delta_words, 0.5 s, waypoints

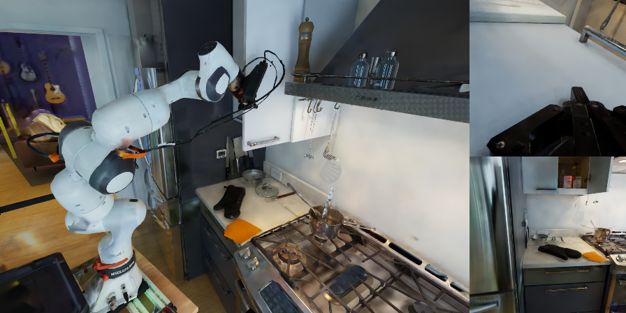R 87 161 977, 51 62 60, -39 78 -48, 0. Camera 867, 0 38 93, 100 0 0

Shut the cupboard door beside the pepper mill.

R left 45 down 27 away 136 tipaway 7 cw 13 tipright 7 open 1
